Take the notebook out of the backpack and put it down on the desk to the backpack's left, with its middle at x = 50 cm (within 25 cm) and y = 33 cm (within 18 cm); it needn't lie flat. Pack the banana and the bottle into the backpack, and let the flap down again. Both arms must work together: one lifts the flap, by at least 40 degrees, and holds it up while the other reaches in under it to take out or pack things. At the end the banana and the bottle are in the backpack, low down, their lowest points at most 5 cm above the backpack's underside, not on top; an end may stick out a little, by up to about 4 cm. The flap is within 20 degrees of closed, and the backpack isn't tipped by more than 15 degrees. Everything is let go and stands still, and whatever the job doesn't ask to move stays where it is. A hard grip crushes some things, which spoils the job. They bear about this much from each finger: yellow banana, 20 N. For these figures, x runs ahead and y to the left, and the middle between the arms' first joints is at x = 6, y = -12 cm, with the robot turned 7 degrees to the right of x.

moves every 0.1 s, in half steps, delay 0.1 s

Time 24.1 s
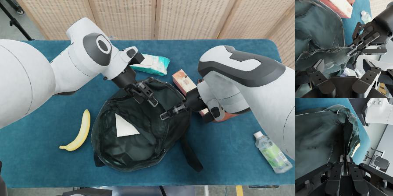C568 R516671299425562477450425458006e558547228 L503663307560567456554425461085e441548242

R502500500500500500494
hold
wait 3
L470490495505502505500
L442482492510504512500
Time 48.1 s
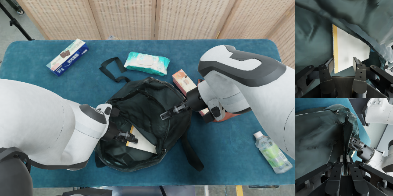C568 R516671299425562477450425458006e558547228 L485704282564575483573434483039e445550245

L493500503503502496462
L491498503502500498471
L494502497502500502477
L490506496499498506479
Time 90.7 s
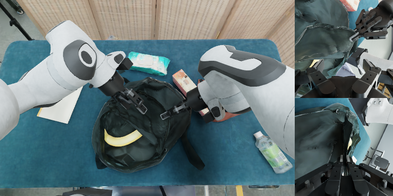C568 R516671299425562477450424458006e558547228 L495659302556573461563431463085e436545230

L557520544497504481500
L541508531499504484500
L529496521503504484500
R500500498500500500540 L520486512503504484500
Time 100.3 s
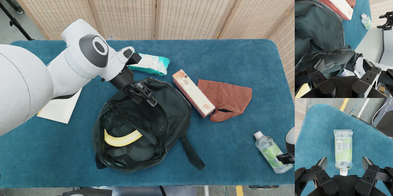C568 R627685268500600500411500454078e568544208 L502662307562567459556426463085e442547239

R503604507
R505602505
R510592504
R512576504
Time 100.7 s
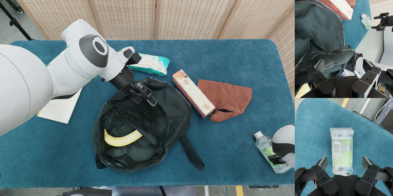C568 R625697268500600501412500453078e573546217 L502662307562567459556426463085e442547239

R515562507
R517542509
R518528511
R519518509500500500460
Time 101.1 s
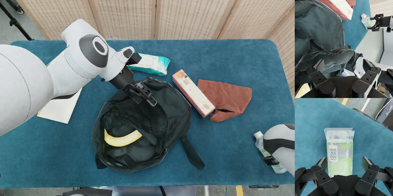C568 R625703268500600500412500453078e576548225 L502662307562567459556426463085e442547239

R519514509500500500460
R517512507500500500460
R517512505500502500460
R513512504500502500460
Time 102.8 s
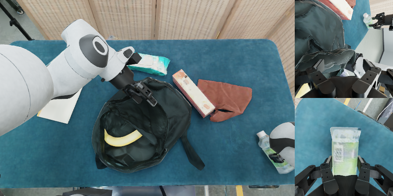C568 R629695269500600499412500452052e573546218 L502662307562567459556426463085e442547239

R488376496
R489418490
R490462484
R491490480496504501490
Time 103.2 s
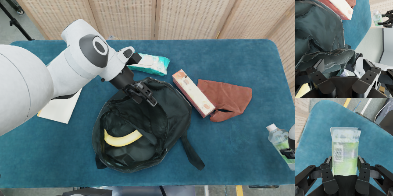C568 R628679272500600502412501452052e566543205 L502662307562567459556426463085e442547239

R491502478494504501490
R491502480494504501490
R494498485
R495496493
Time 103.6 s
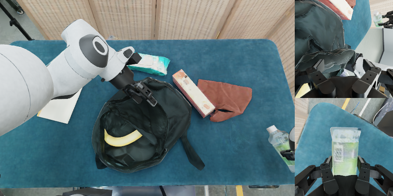C568 R628680269500600500412500453052e566543204 L502662307562567459556426463085e442547239

R498494498
R498494502
R498494502
R498498502
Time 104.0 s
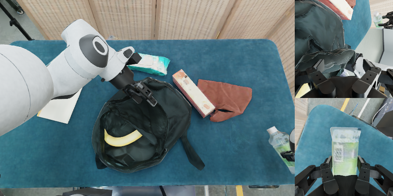C568 R628680269500600499412500453052e565543203 L502662307562567459556426463085e442547239

hold
hold
hold
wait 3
R471496501500494500490
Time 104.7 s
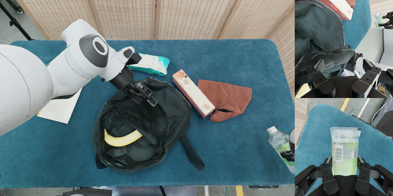C568 R627680269500600500412500453052e565543202 L502662307562567459556426463085e442547239

R441492500500486500490
R437490502500486500490
R421484501502484500490
R415480498502482498490
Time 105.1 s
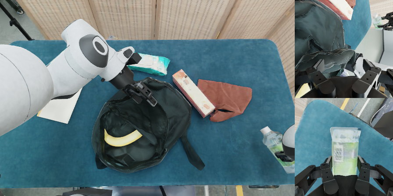C568 R620679269499600499415499448052e563543198 L502662307562567459556426463085e442547239

R405478496502480498490
R426480496502484498490
R424480495502484498490
R422480495502482498490
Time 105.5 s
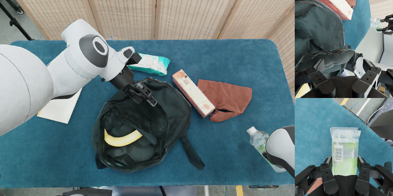C568 R608677270499600499420499440052e558544190 L502662307562567459556426463085e442547239

R411480497500480498490
R430482496500484498490
R425482498502484498490
R421482497502484500490
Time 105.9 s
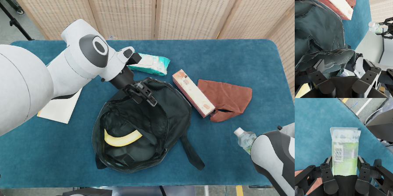C568 R596675269500600499426499432052e554546182 L502662307562567459556426463085e442547239

R409482497502482500490
R425484498502486500490
R421484499504486503490
R415484498504484503490
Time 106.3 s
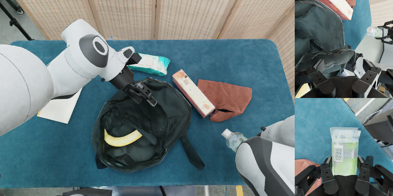C568 R585673269501600499433500426052e553548174 L502662307562567459556426463085e442547239

R405482500502482502490
R423486499502486502490
R419486499504486503490
R417486498504486503490e640536450
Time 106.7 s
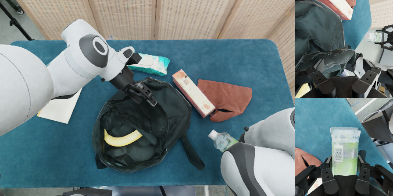C568 R573671269501600498440499420052e560552167 L502662307562567459556426463085e442547239

R409484497504482503490e700556454
R423488497503486505490e689558463
R411486499505484505490e645548484
R409482499503482505490
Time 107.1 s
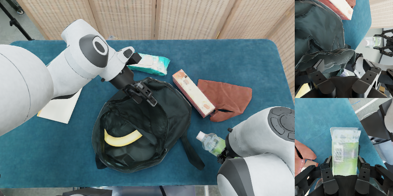C568 R562670269501600499447499415052e578556164 L502662307562567459556426463085e442547239

R409480499504480503490e549512512
R437484500502486500490e522502512
R434488497500486500490
R424490495498484502490
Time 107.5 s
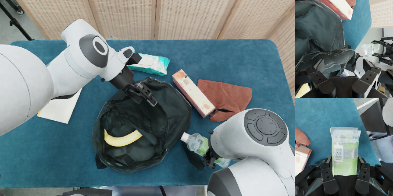C568 R551668270501600501456501410052e589559166 L502662307562567459556426463085e442547239

R408490495498482502490
R425492498498486502490
R423494501498488500490
R418496507498486500490
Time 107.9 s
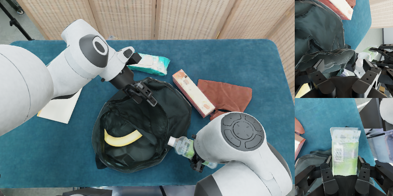C568 R539667267500600501464501407052e592558170 L502662307562567459556426463085e442547239

R405498508498484502490
R423500511498488500490
R421504511496488499490
R415508510496488499490
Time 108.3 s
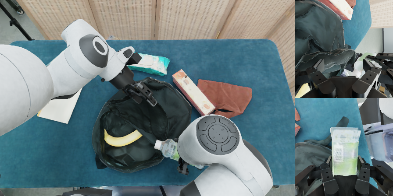C568 R528667266500600501472501404052e592555178 L502662307562567459556426463085e442547239

R401510508498486500490
R419508509498490500490
R417512508498488500490
R412514507498488500490
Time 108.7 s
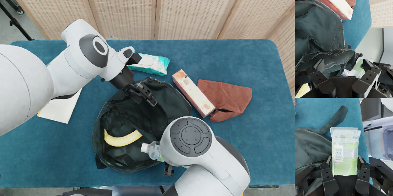C568 R517668266500600501479501402052e588551186 L502662307562567459556426463085e442547239

R399516507498486500490
R417514508498490500490
R414516508496488497490
R409518509496488499490
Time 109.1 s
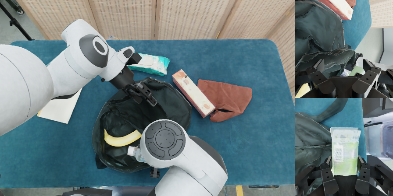C568 R506669265500600501486501401052e582547194 L502662307562567459556426463085e442547239

R395520507498486500490
R414518508498488500490
R417534510498488500490
R418550515498490500490
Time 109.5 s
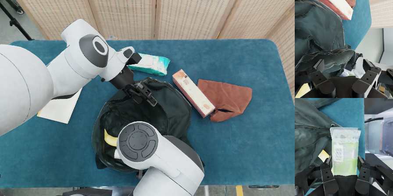C568 R495671264500600501493501400052e573544201 L502662307562567459556426463085e442547239

R426552516498490500490
R439570522498492500490
R453586529498494500490
R465576529
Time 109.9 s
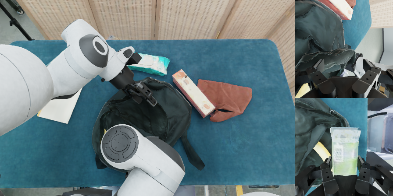C568 R488678265500600501495501400052e561543208 L502662307562567459556426463085e442547239

R473580526
R478580525
R480580521
R485584520
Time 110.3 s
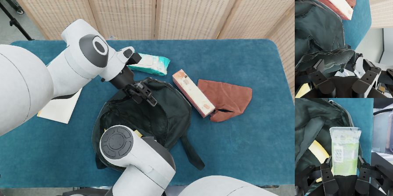C568 R486687266500600500495500400052e550544213 L502662307562567459556426463085e442547239

R489586518
R493584517
R497580516
R502578512
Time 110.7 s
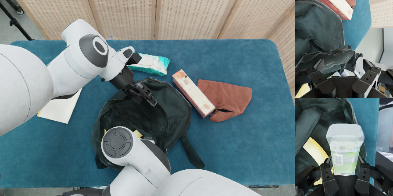C568 R484693267499600500495500400052e543545216 L502662307562567459556426463085e442547239

R500500500500500500490
hold
hold
hold
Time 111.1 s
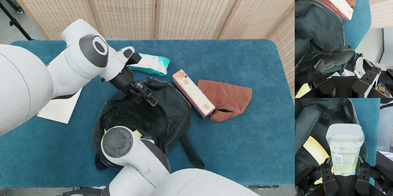C568 R483693267498600501495501400052e543545216 L502661307562567459556426463085e442547239

hold
hold
hold
hold
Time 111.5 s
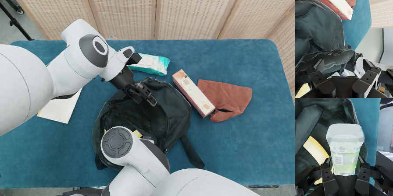C568 R483693267499600501495501400052e543545216 L502661307562567459556426463085e442547239

hold
hold
hold
R499496504498496500514
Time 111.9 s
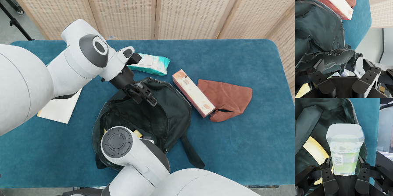C568 R484693267499600501495500400052e543545216 L502661307562567459556426463085e442547239

R496492510498492500514
R496492512498492500514
R498496514499490508509
R497500518501490516500
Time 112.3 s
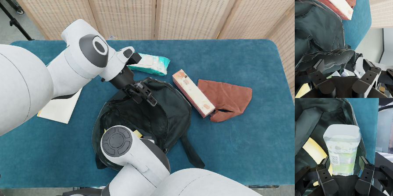C568 R484692267500600499496499400066e543545216 L502661307562567459556426463085e442547239

R499504516502492527500
R502508514503494531500
R506508511504496525500
R506510511506496523500
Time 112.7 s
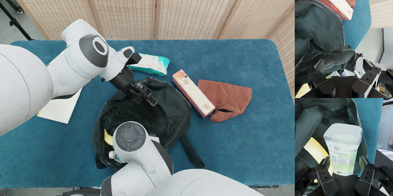C568 R485693268488599497498497400066e543545216 L502661307562567459556426463085e442547239

R504512511506496525500
R504514511508496528500
R508518513508496526500
R510522516511496522500
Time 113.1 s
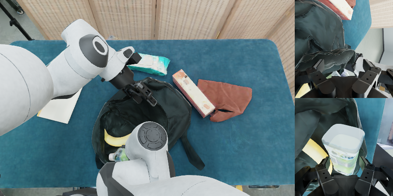C568 R485694267473596496497495400066e543545216 L502661307562567459556426463085e442547239

R509524518511496520500
R507524519510496516500
R507526519508496512500
R507526517505496505500
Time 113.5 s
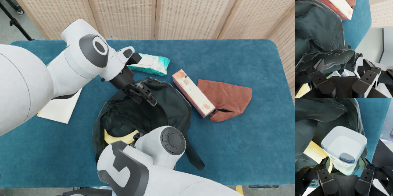C568 R486695267462593498498498400066e542546216 L502661307562567459556426463085e442547239

R507524517504496501500
R506524515
R506522515
R506522513
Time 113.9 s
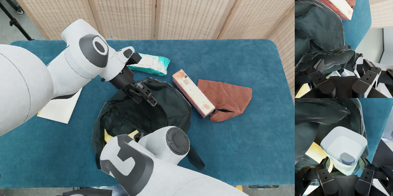C568 R486695267461592499499498400066e541546216 L502661307562567459556426463085e442547239

R506522513
R506520513
R504518511
R505518509
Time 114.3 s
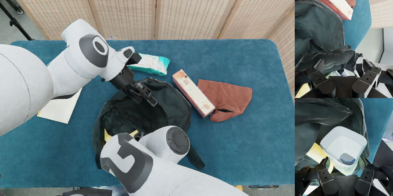C568 R486696268461592499499498400066e541546217 L502661307562567459556426463085e442547239

R505518509
R505516507
R505514507
R505514505
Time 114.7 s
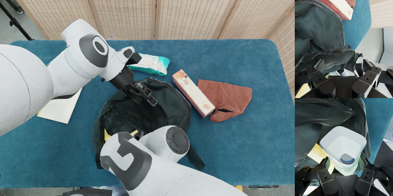C568 R486696268461592499499499400066e539546217 L502661307562567459556426463085e442547239

R505512505
R504512503
R502508502
R498504502
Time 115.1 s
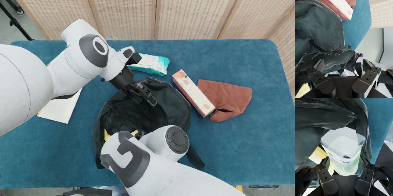C568 R487698269462592499500499400066e538547218 L502661307562567459556426463085e442547239

R496498501
R496496501
R498494502
R500494502
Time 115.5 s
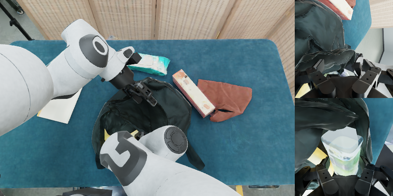C568 R487698269462593499500499400066e537547218 L502661307562567459556426463085e442547239

R500494502
R500494502
R499490504503500496500
R501486506502500490500
R501484508502500486500
R501484508501502484500
R499486506501502484500
R501488504501502484500
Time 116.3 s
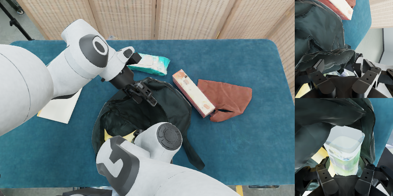C568 R486698271469595499502500400066e537547218 L502661307562567459556426463085e442547239

R504490501500502486500
R506492501500502488500
R511492498502502490500
R511494496501504494500
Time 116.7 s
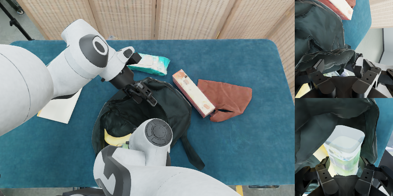C568 R486697272475597499503499400066e537547218 L502661307562567459556426463085e442547239

R511494494
R511494494
R511494494
R509494493
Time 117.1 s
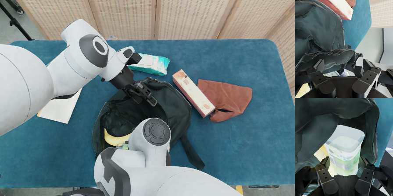C568 R486697272476597499502499400066e538547218 L502662307562567459556426463085e442547239

R505494495
R501494496
R498496498
hold
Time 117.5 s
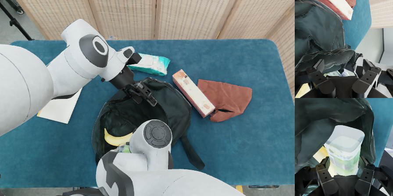C568 R487696271476597499501500400066e539546218 L502662307562567459556426463085e442547239

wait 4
R500506500
R500510500
R500514498500498498500
R501516496
R501520496501498496500
R503522496
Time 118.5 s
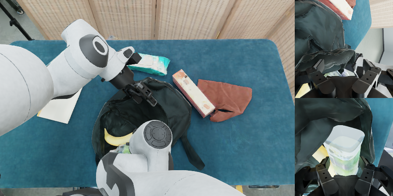C568 R487696271476597499501500400066e539546217 L502662307562567459556426463085e442547239

R502520498
R500518500
R498516500500498498509
R498514500500498498509
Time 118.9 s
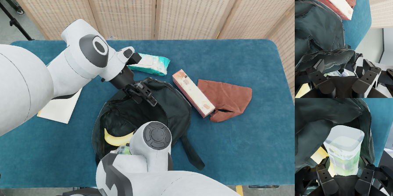C568 R487697271477597499501500400068e538547218 L502662307562567459556426463085e442547239

R498514500500498498507
R498514502
R497512504
R497508506
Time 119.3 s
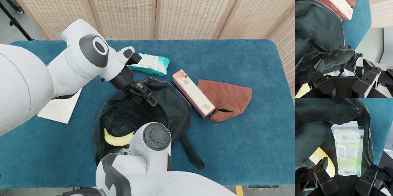C568 R488699270478598499501499400075e537547218 L502662307562567459556426463085e442547239

R495504507
R497502508
R499500506
R499498504
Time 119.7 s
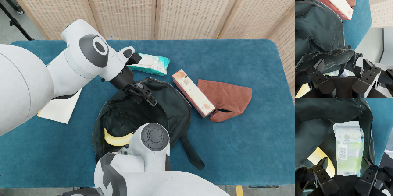C568 R487699270478598499502500400075e535547218 L502662307562567459556426463085e442547239

R502498502
hold
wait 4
R502478500500500498500
R502458498499500496500
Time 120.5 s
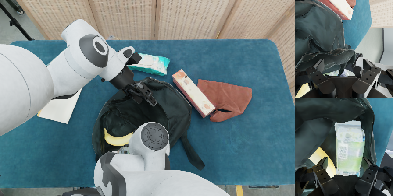C568 R487699271478598500502500400075e537547218 L502662307562567459556426463085e442547239

R503436494499502492500
R505422485497504491500
R506406466496510487500
R506396454495512483500
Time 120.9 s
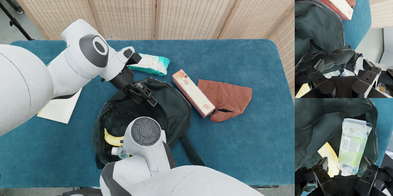C568 R486691274485599501504501400075e545545216 L502662307562567459556426463085e442547239

R503384448496516477500
R501378445497518471500
R501408460500516476500
R504442476503512484500
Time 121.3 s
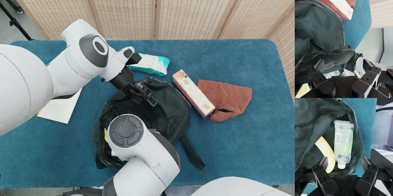C568 R484676267496600498498498400075e557543209 L502662307562567459556426463085e442547239

R512476488502508490500
R517494493501506492500
R517500493501506492500
R515498492501504492500
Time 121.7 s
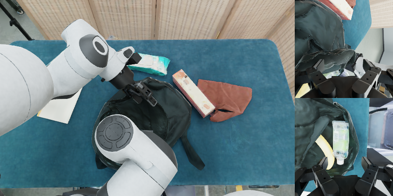C568 R485673267498600499496499400075e561543206 L502662307562567459556426463085e442547239

R510498491501504494500
R505496493
R503494496
R500494498
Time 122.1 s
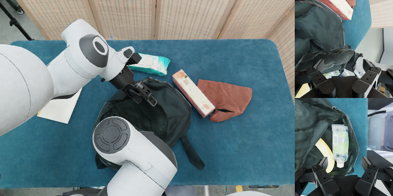C568 R486673266501600499494499400075e561543206 L502662307562567459556426463085e442547239

R500496498
hold
hold
hold
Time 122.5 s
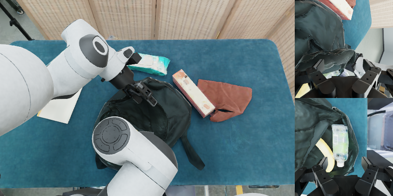C568 R486672266501600500494500400075e562543205 L502662307562567459556426463085e442547239

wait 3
R528490503500500500510
R556478507500502500510
R558476508500502502508
R571466510
